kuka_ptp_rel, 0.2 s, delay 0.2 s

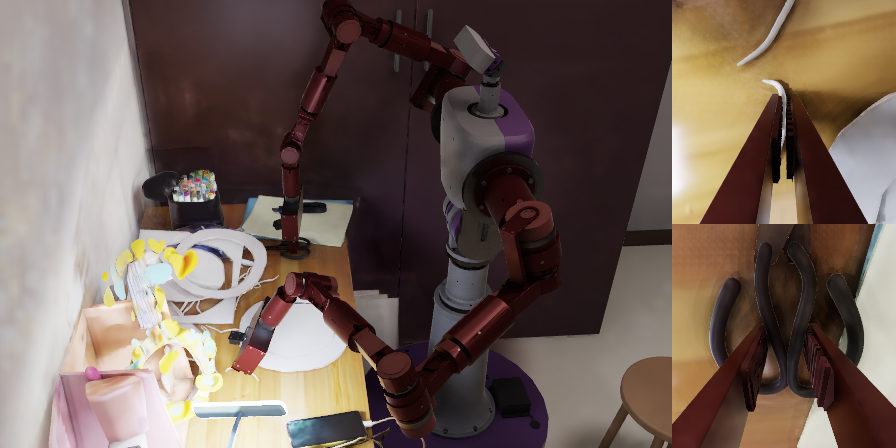R joints 27 101 87 95 20 24 -1, 433 -236 13, 0 0 -100, -15 -99 0, 24. L joints 17 56 4 -101 -49 63 -61, 591 218 16, 45 -14 -88, -28 -96 1, 2. Camera 501 1496 1272, -9 -82 -56, -99 11 0

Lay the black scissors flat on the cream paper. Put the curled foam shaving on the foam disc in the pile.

R: PTP_REL {A1 1.25, A2 -0.59, A3 0.52, A4 1.09, A5 -1.43, A6 -0.15, A7 0.85}
R: GRIP(0.0)
L: PTP_REL {A1 -0.65, A2 -0.32, A3 -0.36, A4 -0.95, A5 -0.62, A6 0.85, A7 0.02}
L: GRIP(0.0)
